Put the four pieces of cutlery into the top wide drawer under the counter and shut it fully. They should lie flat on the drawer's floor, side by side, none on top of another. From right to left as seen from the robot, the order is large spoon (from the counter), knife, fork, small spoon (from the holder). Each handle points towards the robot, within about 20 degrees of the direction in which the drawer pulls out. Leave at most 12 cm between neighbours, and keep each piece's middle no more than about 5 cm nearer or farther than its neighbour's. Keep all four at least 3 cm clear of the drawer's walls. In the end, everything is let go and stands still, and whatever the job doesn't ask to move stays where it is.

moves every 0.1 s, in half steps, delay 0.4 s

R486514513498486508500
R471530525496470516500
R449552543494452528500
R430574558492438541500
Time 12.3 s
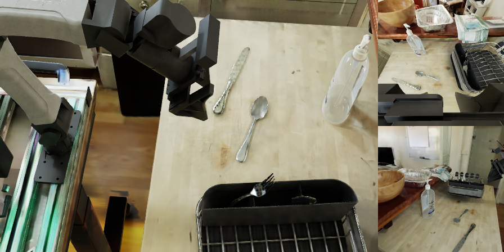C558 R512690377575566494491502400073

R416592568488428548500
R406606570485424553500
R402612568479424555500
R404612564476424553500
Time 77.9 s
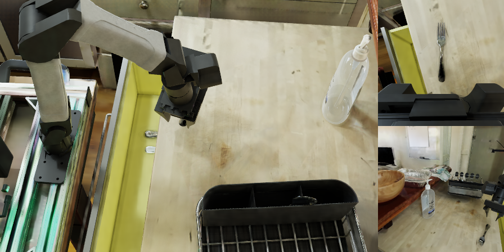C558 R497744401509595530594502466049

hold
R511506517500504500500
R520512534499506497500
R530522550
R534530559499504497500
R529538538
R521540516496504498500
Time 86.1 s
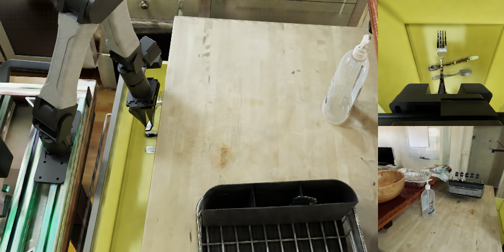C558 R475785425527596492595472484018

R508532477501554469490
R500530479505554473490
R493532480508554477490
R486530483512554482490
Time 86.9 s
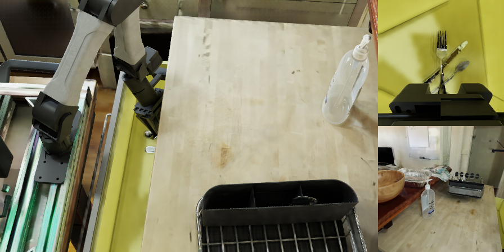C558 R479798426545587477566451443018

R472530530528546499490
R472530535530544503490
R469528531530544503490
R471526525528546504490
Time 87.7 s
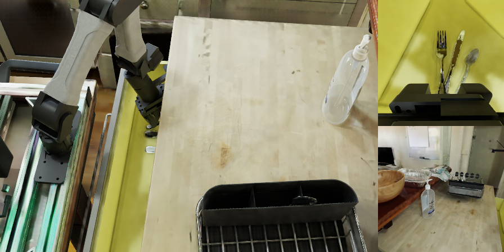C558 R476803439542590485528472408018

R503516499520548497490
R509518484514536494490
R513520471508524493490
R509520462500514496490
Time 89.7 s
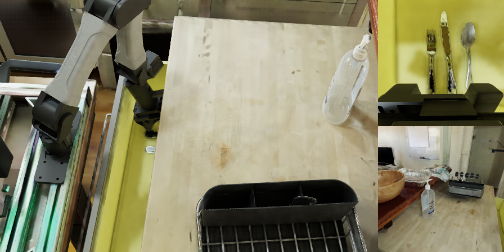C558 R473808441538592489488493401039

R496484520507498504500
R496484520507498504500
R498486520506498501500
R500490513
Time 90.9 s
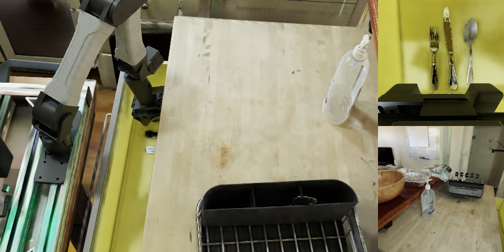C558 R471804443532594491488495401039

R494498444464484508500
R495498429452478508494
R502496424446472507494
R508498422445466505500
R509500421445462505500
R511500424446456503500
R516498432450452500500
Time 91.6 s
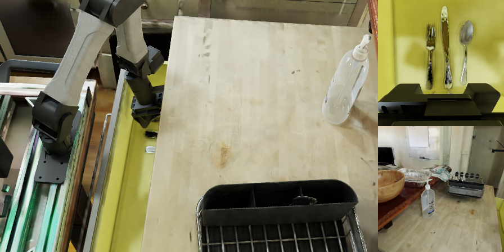C558 R470803439530594482494483402032

R524496443457448500500
R530498453464444499500
R533498461470440500500
R532500463476438503500
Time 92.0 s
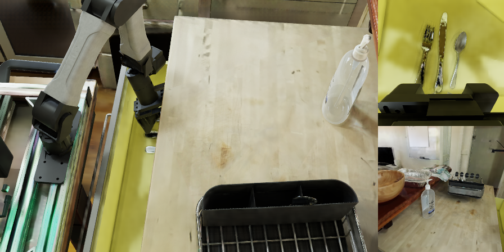C558 R472802432534589469510464407032

R528498470479438509500
R528496481482440513500
R530492496485440515500
R528490504488442518500
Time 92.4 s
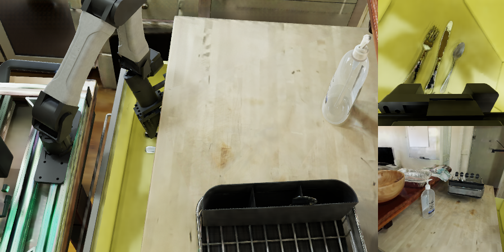C558 R475801426541584465533451419032

R525486509490444519500
R521484511491444520500
R517482516496442520500
R510482515496442520500
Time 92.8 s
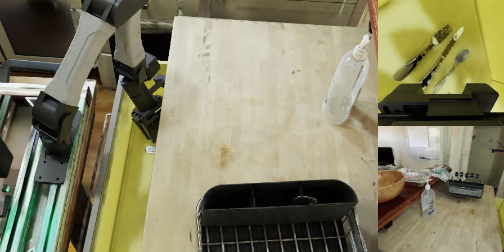C558 R476800422544585469558448438032

R503476515500444525500
R497470519503444529500
R490458519507448533500
R483452518509450539500
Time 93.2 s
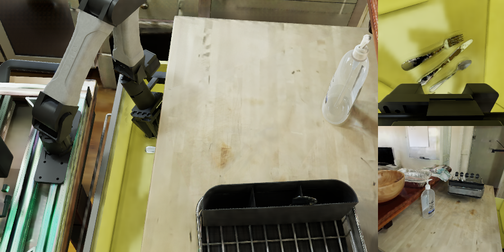C558 R478798423542587476575451455032

R473440508516458543500
R464430499518462546500
R457420486522470548500
R454416484526474548500
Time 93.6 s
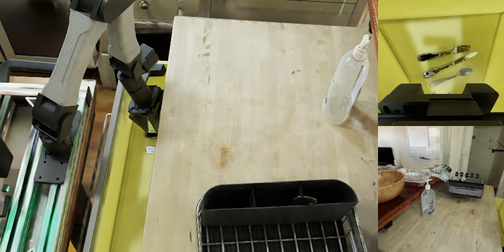C558 R477792426534593489591464478032

R453410473528482545500
R450406462529490543500
R466392461523498533500
R480378466519506524500
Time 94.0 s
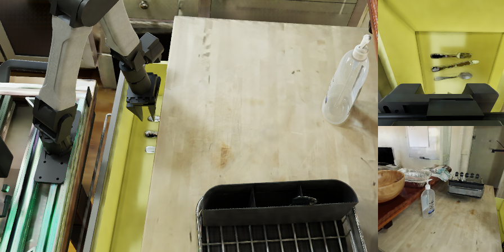C558 R474778427517598505598484489032

R515382456518518512500
R548386444523530503500
R576406418526544498505
R584420404524548497505
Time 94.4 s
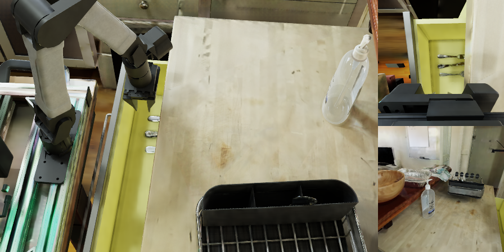C558 R472760423504598522599499488032

R588426400526550494500
R594426401525550491500
R599422401526552485500
R604420399524552481500
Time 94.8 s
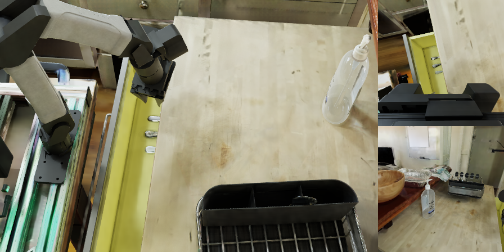C558 R482742413512593534594500466035

R603428397523554483500
R603434394522556485500
R605438391521560482500
R607436385520562479500
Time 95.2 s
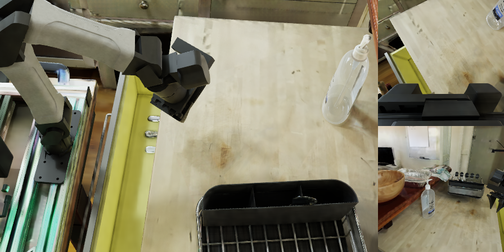C558 R499729395532587538577499437037

R613438379516562475500
R617438372515562472500
R616444365512562470500
R615450358509564471500
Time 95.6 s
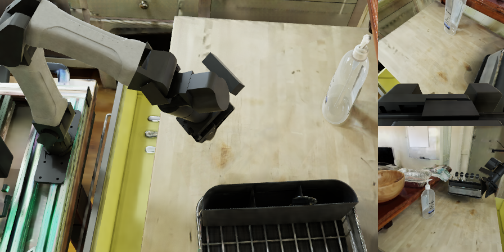C558 R514717377552579532553499415037

R604462363504560475500
R594470369503556477500
R569482397502542483500
R551492418499530488500
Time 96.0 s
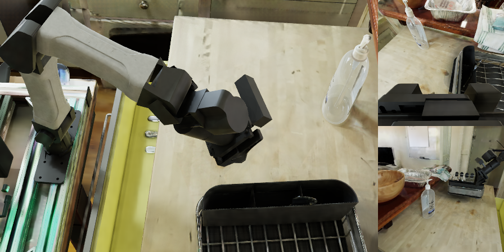C558 R531707358570569518524500403037

R531498446498520495500
R520504463497512496500
R513506471498508499500
R512508474498508499500
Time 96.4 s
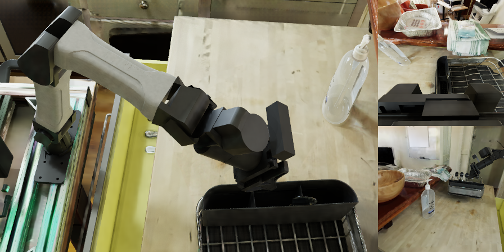C558 R543702342579561502501501400037

R512508474498506499500
R512508474498506499500
R508508477498506499500
R504504484
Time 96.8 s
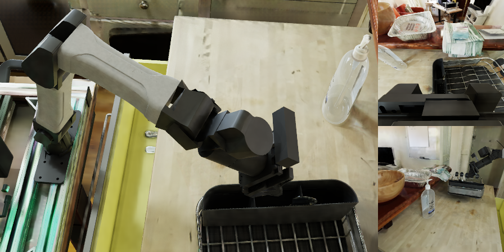C558 R545702339580560498497502400037

R502500492
hold
hold
hold
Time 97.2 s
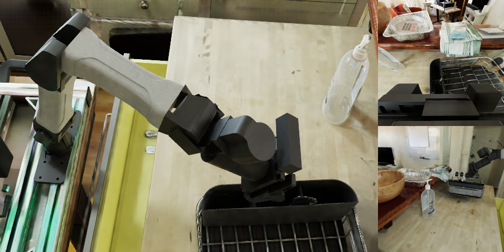C558 R546703337580560496494502400037

hold
R513506500509510500500
R528512499519520499500
R544522499526526498500
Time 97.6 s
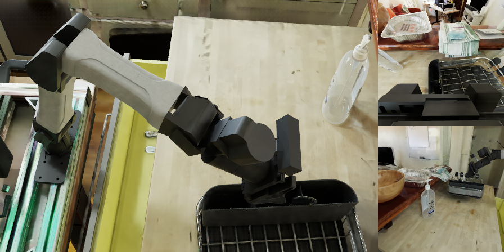C558 R547703336581559495493501400037

R550528500529530497500
R546528502524522497500
R543524509515514497500
R537518511508506498500
R534516509
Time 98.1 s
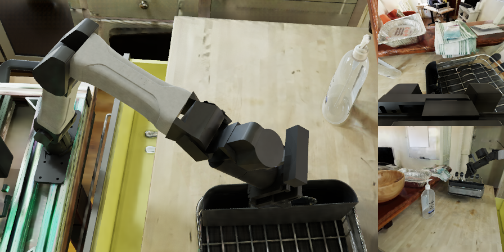C558 R551705334580559492484509402037

R532516508
R527518508
R518514509
R512506511
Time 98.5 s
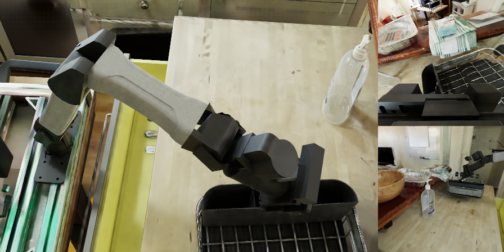C558 R556710333580560490476516404037

R508500511
R508498511
R506498510500498500463
R505500512500498500463
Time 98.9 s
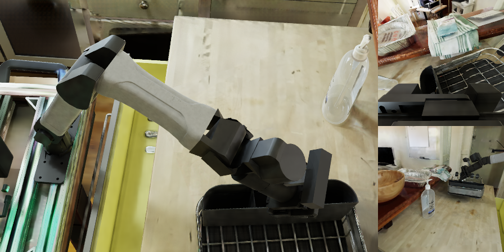C558 R559713333580560490475517405037

R503502511500498500476
R498506499498500504494
R495506488498502504495
R494506490499500502495
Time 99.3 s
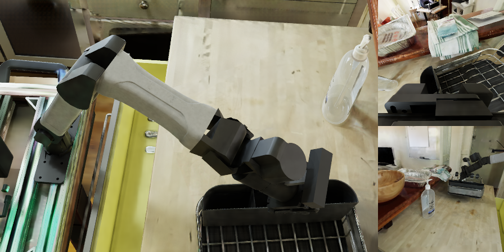C558 R560712333580559490475517405023

R494482494
R494462499501498498495
R492428498500500491495
R489402503499500486495
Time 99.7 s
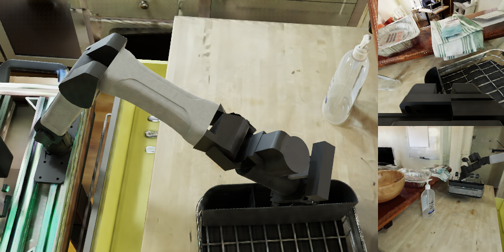C558 R562712336581559491477518404005

R485378503497500480495
R481350506498498474495
R479330505497498469495
R478328506495498468495
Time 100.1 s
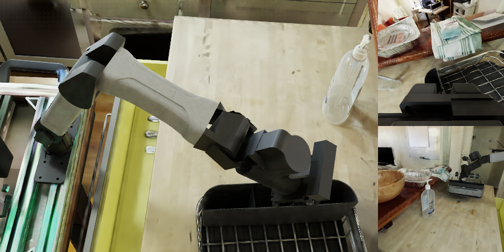C558 R561709335580559491477518404005

R480352507495498472495
R482380508496498478495
R485418510499498486495
R486448513500498491495
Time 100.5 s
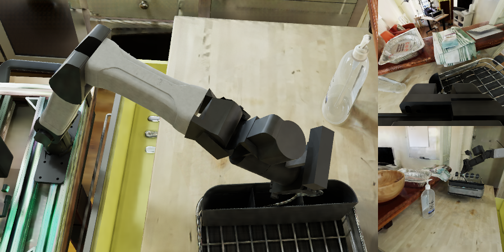C558 R560695334585552490477519404005

R488464518503496495495
R489466521502496496495
R489466521503496495495
R489464521501496494495
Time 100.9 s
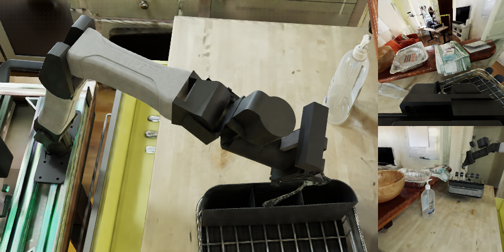C558 R559682333589543488478518404005

R490464519501496494495
R493468517501496494495
R496484512
R502502505
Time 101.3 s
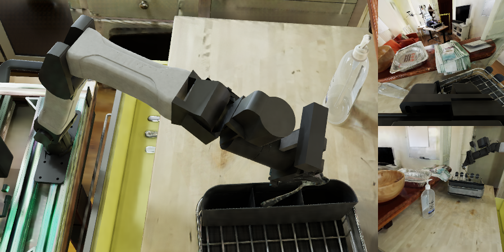C558 R559682333589544488478518404005

R504512502
R503512499
R504512497
R504512497
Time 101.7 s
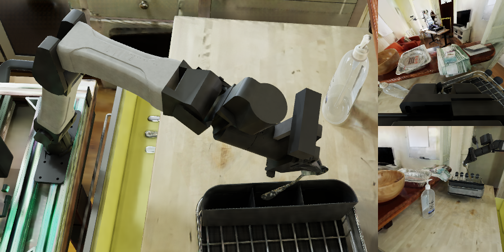C558 R557676335591540489480519404005

R503512499
R504510497
R504512497
R504510497
R504510497
R502510496
R501506498
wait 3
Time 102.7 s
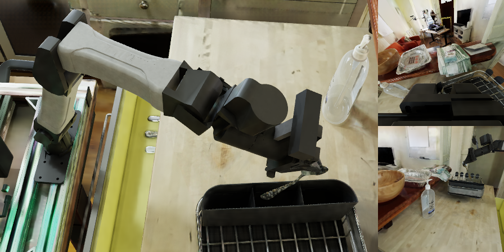C558 R557676335591541490480520404005

R483514518493494512495
R468526537488486527495
R451530569476476540495
R442522596468468546495
R439520613460462544495
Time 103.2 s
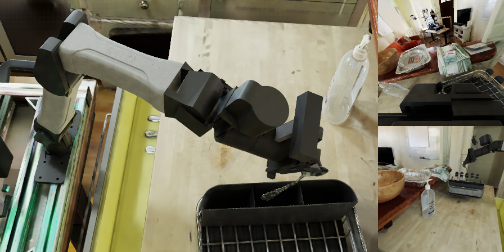C558 R557677335590542490480520404005

R433518616455462542495
R429526611451466535495
R429530607451468528495
R427544602451472524495
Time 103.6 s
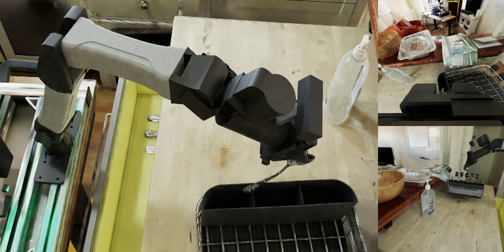C558 R554682343584554495487511401005

R435554595451474519495
R441560589451478515495
R451556587451478507495
R458550586453480499495
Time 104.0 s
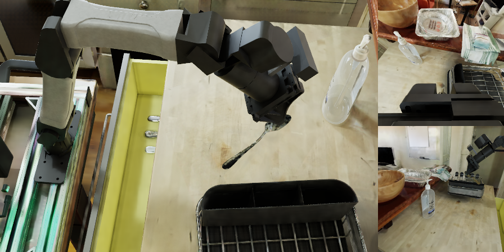C558 R545689368571571502513490401005

R462546587455482494495
R465544586456482490495
R468546585457484486495
R468548585458484484495
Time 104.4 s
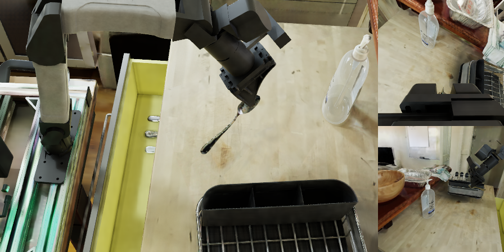C558 R534704388559581498533473409005

R467554587461486484495
R469562588461488484495
R468576589463490485495
R465582590463490485495
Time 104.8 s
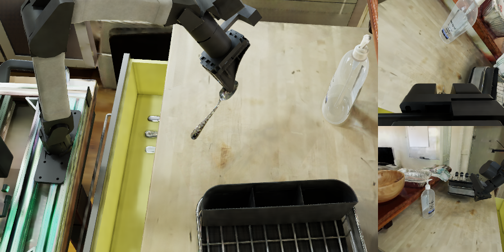C558 R525716407558581490548457423005

R464578592467488482495
R475576571475492482495
R487572550484496483495
R501562519493502487495
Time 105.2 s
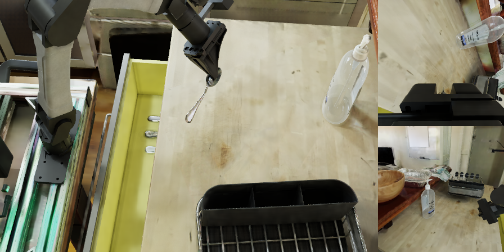C558 R518728425562577484556442441005

R508556498497504489495
R506544489498504492495
R503536486497504494495
R504520488497504494495
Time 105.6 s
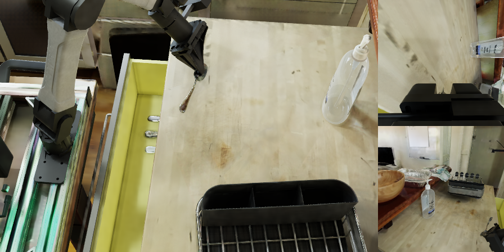C558 R511742439565573481560434454005

R504508488498504492495
R507498488498504492514
R508494486497502494506
R506492480496504495517
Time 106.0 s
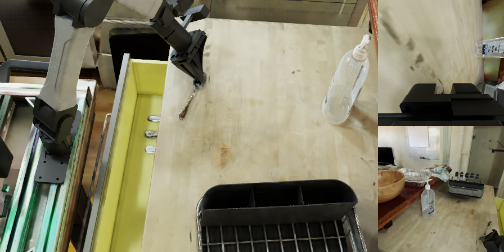C558 R511751439566572479559433455005

R503496481497502501506
R488484489499502502508
R471478496
R458472493506492514500
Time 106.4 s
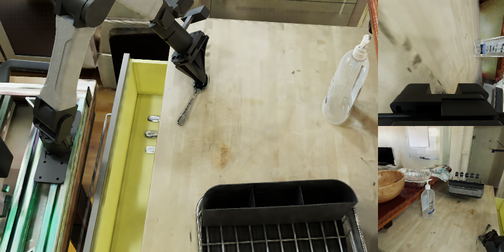C558 R512751438568570478557431455015

R452466492514484521500
R451470469527472535508
R457478445533462548508
R458488418536458556512
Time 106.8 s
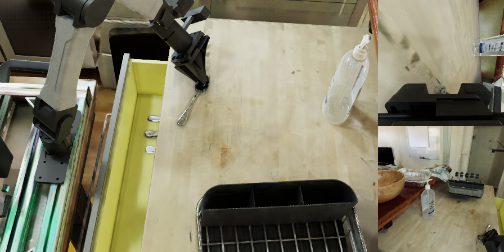C558 R511750437567570476557431456023

R460494410539458558506
R451496414539454558511
R443498419541450559506
R445496425538454552510
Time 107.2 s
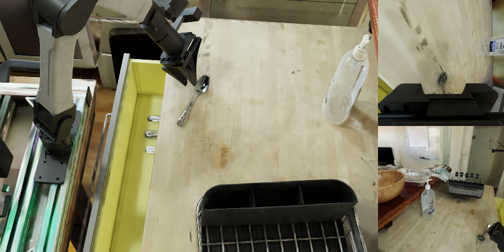C558 R504746430555583492572448454032

R448496429536460547505
R464492449528470533506
R488484464522480519500
R498488487514484508500
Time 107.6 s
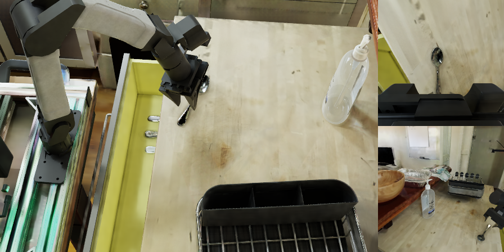C558 R501745412531594514587478456044

R496494500509486505500
R492498507505490503500
R495498504504492502500
R500496504
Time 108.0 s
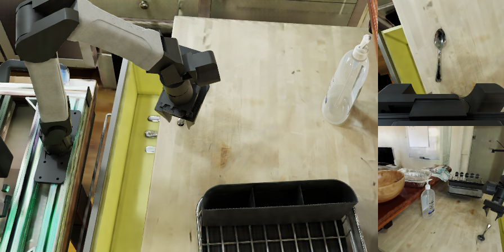C558 R498744400513595528592499461049

R501496503
R504496502
R502498501
hold
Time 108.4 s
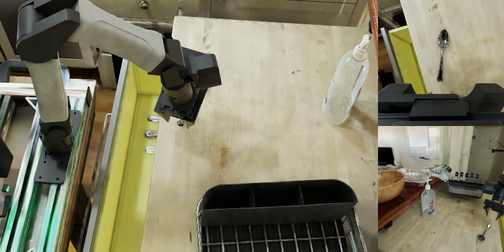C558 R497744401510595531594502465049

hold
hold
R509506516501512498500
R518512535500522496500
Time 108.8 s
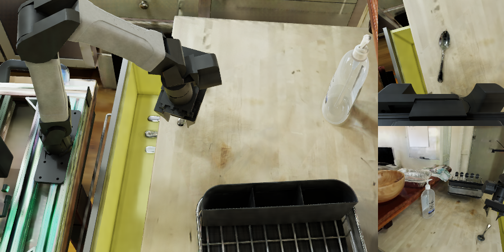C558 R497744401509595531594502467049

R524522549500526496500
R525530559500526496500
R519536537499518497500
R515538515497512496500
R508532498496510495500
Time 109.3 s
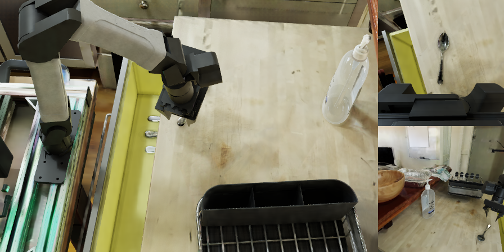C558 R497744403510594532593502464049

R499530493495508497500
R491528488496506500500
R488528489495506502500
R490522490495506502500
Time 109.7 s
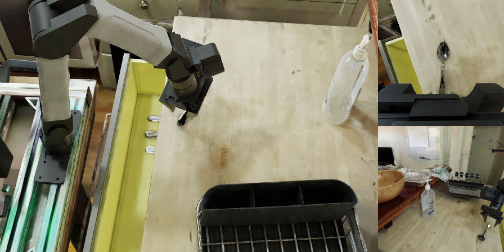C558 R500749411512594532591502459049

R493518492495504502500
R494514490495506502500
R494512490496504500500
R494510490496506500500
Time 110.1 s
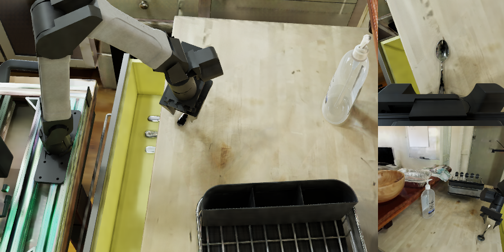C558 R499752411513594532591501458049

R493512492496504500500
R495508493
R495506493
R496506495
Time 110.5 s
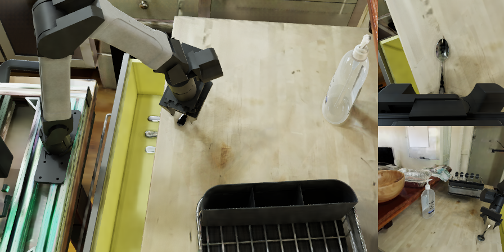C558 R499753411513594532591501458049

R495506497
R495506497
R493506496
R494506494
